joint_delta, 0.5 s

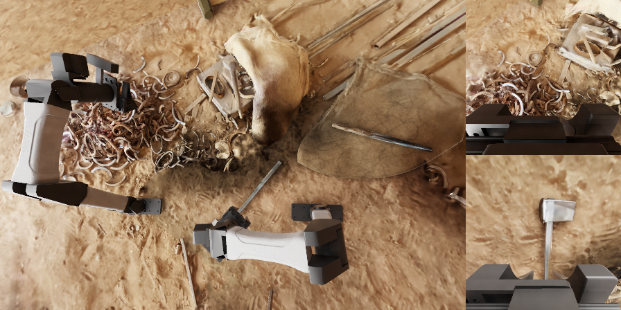R joints 96 107 81 -67 -2 -45, -4 -83 63, -3 -4 -100, 64 77 -5, 40. L joints -6 104 109 -68 9 17, 393 332 203, 43 -20 -88, -42 -91 1, 50. Camera 119 -126 794, 15 11 -98, 2 -99 -11

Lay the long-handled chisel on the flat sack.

R508506522508502509499
